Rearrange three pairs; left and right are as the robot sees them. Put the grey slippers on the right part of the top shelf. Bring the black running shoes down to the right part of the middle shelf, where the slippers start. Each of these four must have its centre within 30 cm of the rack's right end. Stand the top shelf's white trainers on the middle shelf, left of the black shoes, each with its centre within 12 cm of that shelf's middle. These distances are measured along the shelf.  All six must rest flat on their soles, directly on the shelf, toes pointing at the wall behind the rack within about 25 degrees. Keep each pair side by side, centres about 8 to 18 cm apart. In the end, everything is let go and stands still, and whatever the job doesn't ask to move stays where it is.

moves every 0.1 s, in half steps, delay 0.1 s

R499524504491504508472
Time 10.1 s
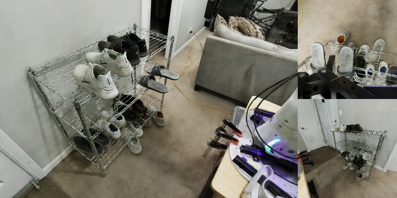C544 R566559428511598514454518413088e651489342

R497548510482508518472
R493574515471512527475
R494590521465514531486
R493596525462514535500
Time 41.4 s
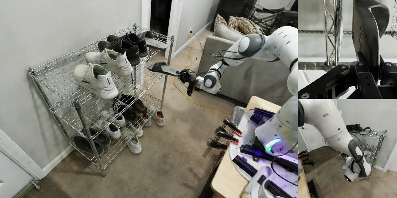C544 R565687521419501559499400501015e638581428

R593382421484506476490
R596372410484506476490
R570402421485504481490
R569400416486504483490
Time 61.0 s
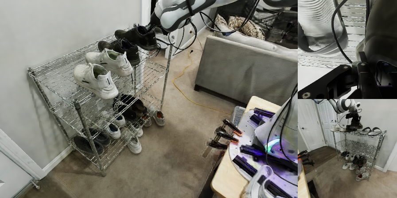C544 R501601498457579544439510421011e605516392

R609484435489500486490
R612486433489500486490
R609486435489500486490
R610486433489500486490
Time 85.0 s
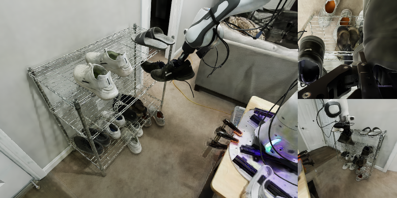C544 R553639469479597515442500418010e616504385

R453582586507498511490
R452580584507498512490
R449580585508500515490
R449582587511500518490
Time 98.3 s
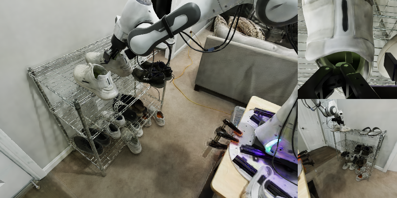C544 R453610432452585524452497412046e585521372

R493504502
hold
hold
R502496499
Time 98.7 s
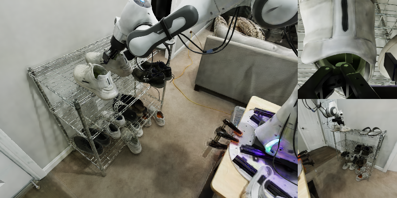C544 R452611432451584524452497412046e584523373

R502498499
R502498499
R504500499
R504498499
R504500499
R504500499
R504500499
R504500499
R503500497
R503500497
R503500497
R503500497
R503500497
R503500497
R503500497500500500460
R503500497500500500460
R502502499500500500460
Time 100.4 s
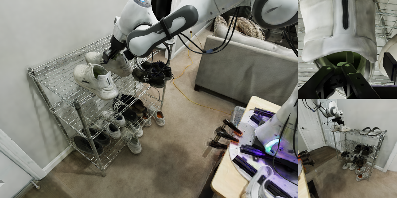C544 R451611433451584524452497412038e584523373

R501502498500500500468
R501502498500500500478
R500502500500500500488
R501486498500500500488
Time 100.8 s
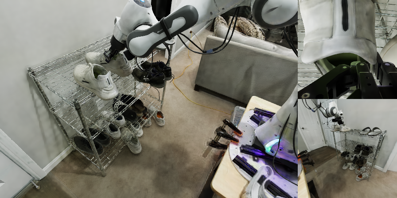C544 R452611432451584524452497412013e584522373

R503470497500500500488
R504446495
R506422495
R505428497
R505446497
R504468499
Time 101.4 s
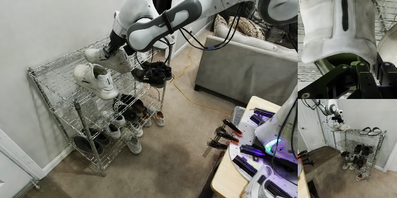C544 R452604432451584524452497412013e586520372

R502486501
R502492501
R499490502
R498486501
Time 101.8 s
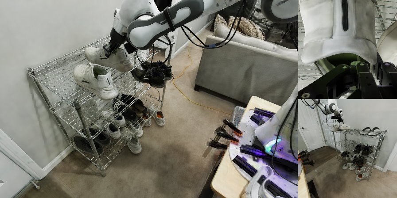C544 R453603431452584524452497412013e587519371

R498486501
R498490501
R499494502
hold
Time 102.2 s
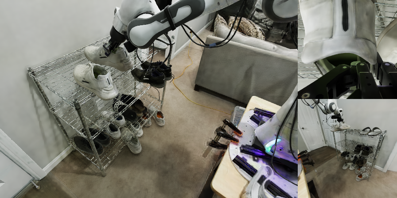C544 R453601432451584524452497412013e587518371

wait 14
R522492488499500496490
R549484475496500493490
R557480471496500493490
R579472461493500489490
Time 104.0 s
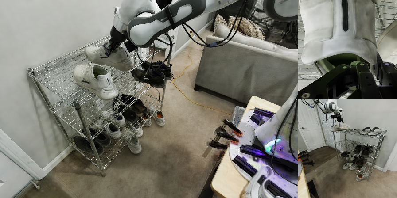C544 R454601431453585523452497412013e588517371

R594468453491500489490
R603468448491500487490
R610466441489500488490
R613468438489500488490
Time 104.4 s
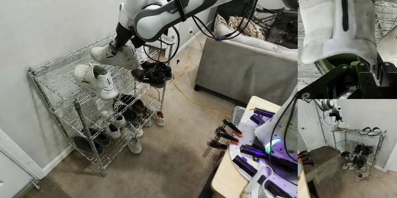C544 R463597427458588521452498412013e595510368

R611470437489500488490
R611470435489500488490
R611470435489500488490
R609470437489502488490
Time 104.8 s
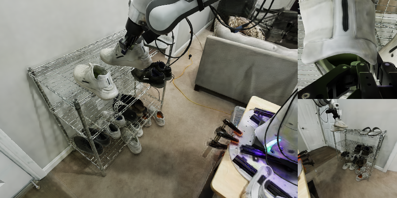C544 R476592421464591518451498413013e604502364

R609472437489502488490
R609472437488502490490
R606474438488502490490
R610482441486502490490
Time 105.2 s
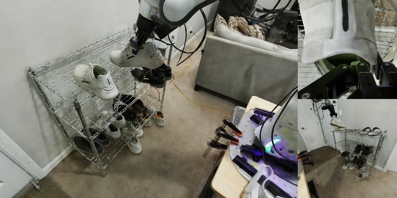C544 R489588414470594514450497413013e614496359

R612488446487502488490
R611492450489502488490
R609512464489502488490
R607528476489502488490
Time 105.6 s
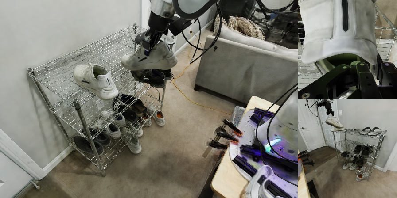C544 R503586408477597509449496414013e623492356

R600540486491504489490
R582558504493504489490
R562572515494504492490
R548578521493504494490
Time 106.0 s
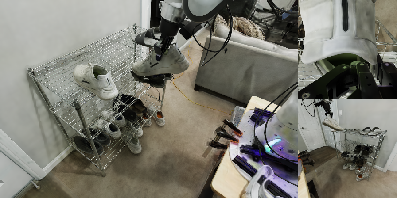C544 R515593407483598505448496415013e628491354

R526584531497504497490
R509588540498504499490
R499590544498504499490
R490592547499504502490
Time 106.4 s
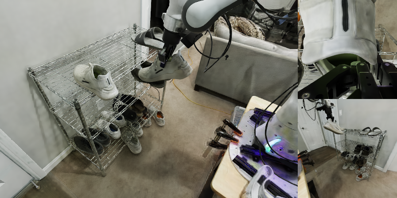C544 R520604412487599504446496416013e625492357

R485590550
R481586549501504502490
R478584552501504504490
R473582555503504505490
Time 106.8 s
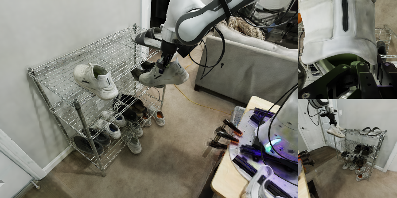C544 R520617418488599504445497417013e617495362

R471580556502504507490
R468582559504504507490
R465582561503504509490
R463580560505504510490
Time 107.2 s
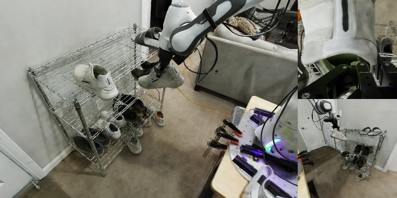C544 R518629426486599506444498417013e609500367

R461580559507504512490
R459580561507504512490
R457578558506504514490
R455578560507504517490
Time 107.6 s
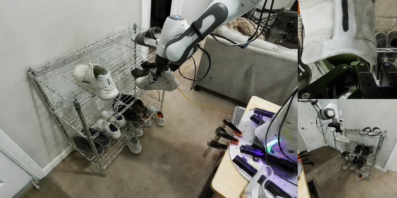C544 R514641434483598510443499418013e600507373

R451576560509502519490
R449574560511502520490
R446574561512502522490
R444572560511502524490
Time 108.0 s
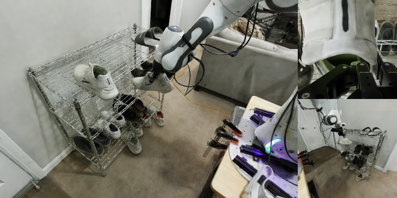C544 R509651442476596516442499418013e594516380

R442570560513502527490
R440568561513504527490
R437566564513504527490
R435564564513504527490
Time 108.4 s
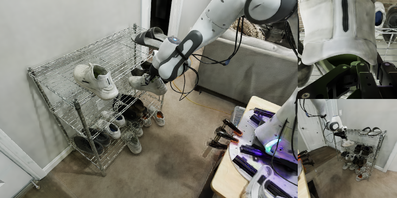C544 R503661451466591523442500418013e589527387

R433564563513502527490
R433560561511502524490
R437554556510502522490
R447538543507502519490
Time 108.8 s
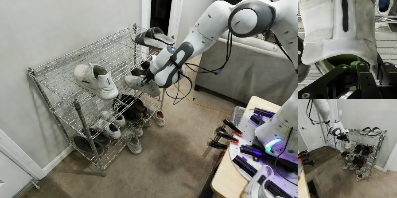C544 R496671459459586529442499418013e585540393

R452530536504502514490
R455524530503502511490
R458518527503502511490
R464518523502500509490
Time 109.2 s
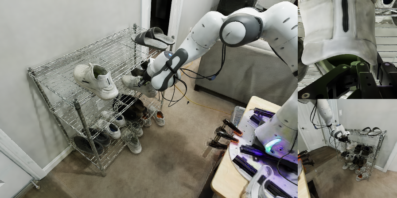C544 R491676463455584531442499419013e583550396

R473514515500500506490
R476516511
R478516510
R479516508
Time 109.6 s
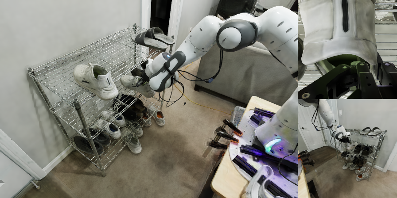C544 R488678466454583532442499419013e582554396

R479518508
R481518507
R484512506
R487508502
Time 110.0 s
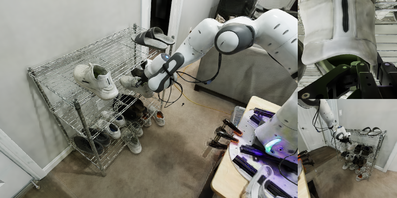C544 R487680467454583532442499419013e582557397

R487504500
R490502499
R490502499
R492502500
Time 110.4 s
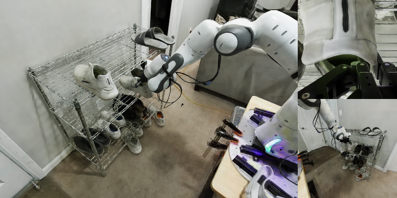C544 R486681467454583532442499419013e581558397

R496502501
hold
hold
hold
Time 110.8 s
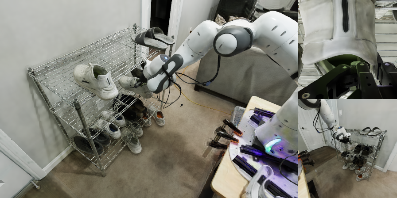C544 R485681466453583531442498418013e581559397

hold
hold
hold
hold
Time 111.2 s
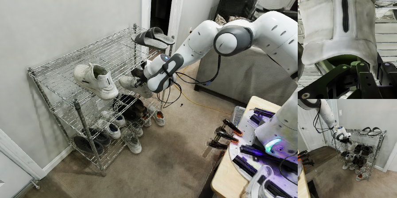C544 R485681467453583531442498419013e582559398

hold
hold
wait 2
R502498501500500500524
R502498501500500500524
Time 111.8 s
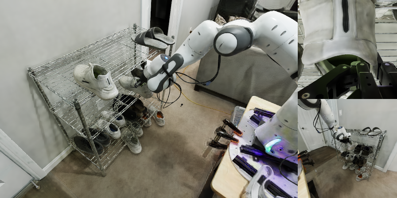C544 R485681467453583531442497419013e582559398

R503498503500500500524
R506504500498500499514
R524480489
R539454476
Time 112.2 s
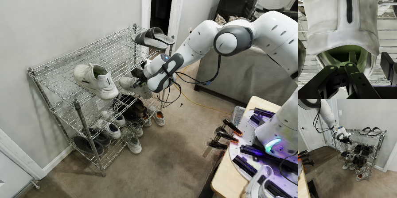C544 R485680468452582532442498419036e582558398

R555432462
R569416450495500494500
R573406436495500490500
R574402426491500487500
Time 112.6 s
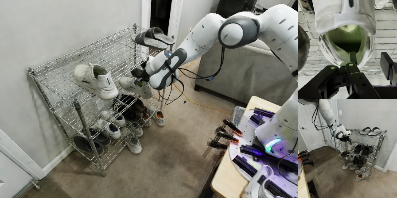C544 R487671467450580533441497419036e584550397

R557400407487502479500
R540402389481506473500
R523400373480508471500
R511394367481510471500
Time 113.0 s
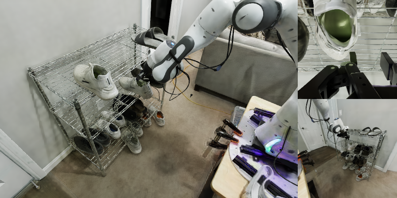C544 R489657458455584530442498418036e586534389

R508394369485512475500
R510396376485512479500
R511400380487512481500
R509404386488512484500
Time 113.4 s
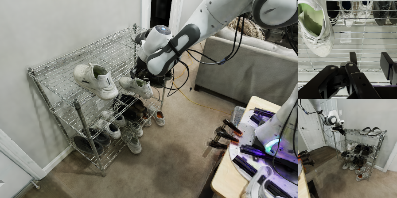C544 R483639439464589526441500419036e585520371

R508406390491512487500
R506406391493512488500
R504408390495510490500
R502408390495510490500
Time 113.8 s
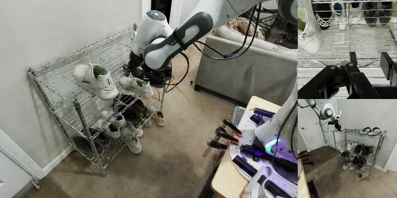C544 R478624423468591525439500421036e589512359

R497406393496510493500
R494404396496510493500
R486402400498510493500
R481402404498510493500
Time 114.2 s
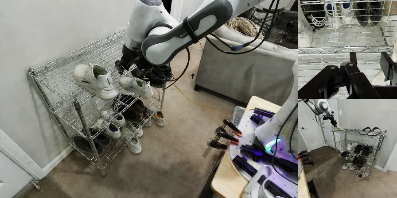C544 R473608407469592526437501422036e595506351

R473400408500510494500
R468402413502512494500
R456402424503512497500
R447404434506514500500
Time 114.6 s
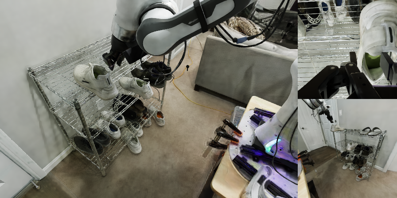C544 R466592392469591527436501423036e598504347

R464436460504512499500
R480472482503510497500
R496502501502508494500
R503516509502506492500
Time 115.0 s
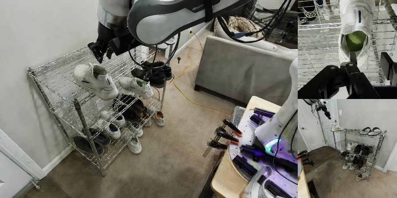C544 R460580384467590529434500425036e598504344

R506516508502506492500
R506512502500506494500
R504508499500504494500
R503504497
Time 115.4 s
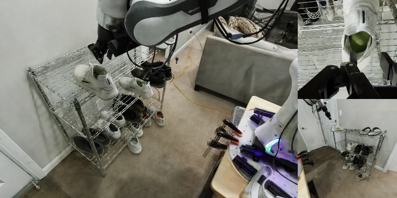C544 R460582386470590530432502426036e596505344

R501502496
hold
hold
hold
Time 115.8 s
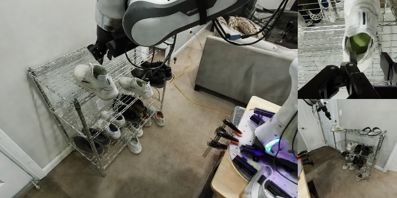C544 R460582385472591531432504427036e595506344

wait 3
R497522518503498505510
R494544540508496509510
R492550546510496509509
R492564554512494510500
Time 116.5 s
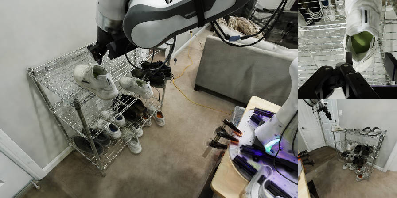C544 R460584388470590532431503427046e595506344

R488568559514492510500
R488568561516492511500
R484572560514492510500
R483570551510492507500
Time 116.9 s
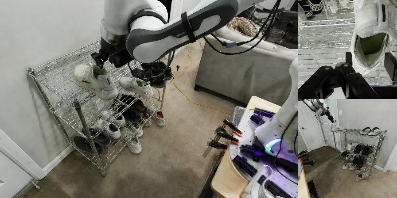C544 R457594396466587537432504427047e591510344

R481564542508494507500
R485544529507494504500
R484534520505494504500
R482526518503494503500
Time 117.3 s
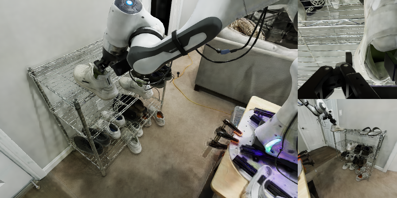C544 R456604402465585539433506426047e586514345

R480522517501494504500
R478520516501494504500
R479520515501494504500
R480518511501494504500
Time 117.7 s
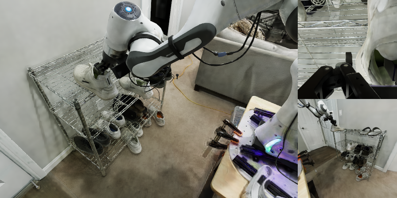C544 R455607404464584540433506426047e584516346

R479518508499494502500
R479518508499494504500
R481516509499494504500
R483512507499494504500
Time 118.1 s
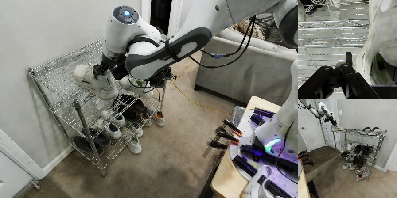C544 R453610405464584540433507426047e582518346

R486508504499494504500
R487502500499494504500
R488500498499494504500
R490500499499494504500
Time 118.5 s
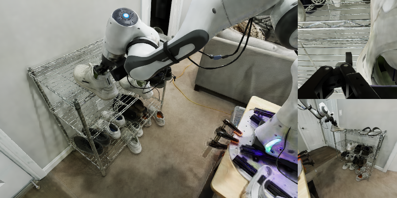C544 R453611406464584541433507427047e581519347

R490500499499494504500
R493502502
R495502503
hold
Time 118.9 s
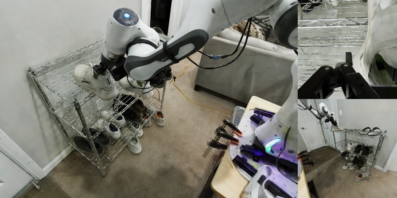C544 R452611406462584540434505425047e581520347

hold
hold
hold
hold
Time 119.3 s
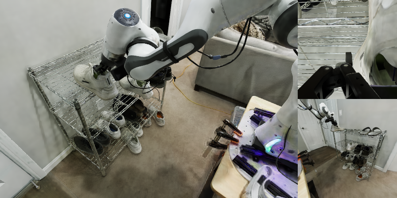C544 R451611406462584539434505425047e581520348

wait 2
R502500501500500500460
R500500500500500500460
R500502500500500500460
R500502500500500500467
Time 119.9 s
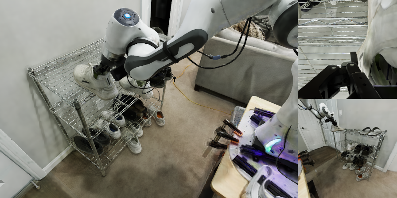C544 R451611406462584539434505425029e581520348

R500502500501500498477
R499504502501500498487
R502488501500500500490
R502474499500500500490
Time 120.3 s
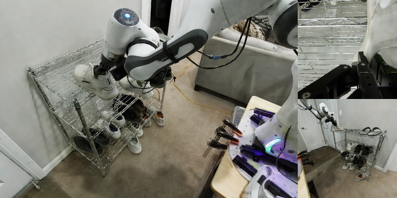C544 R451611406462584539435505424011e581519348

R505448497500500500490
R507424496
R507428496
R511440497
R513458498
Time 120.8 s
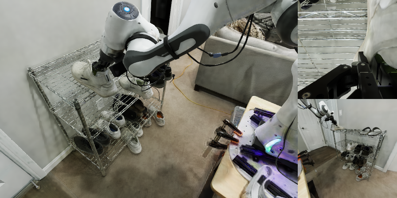C544 R450606406461583539435505424011e582518348

R511472497
R511480497
R511480497
R509480497
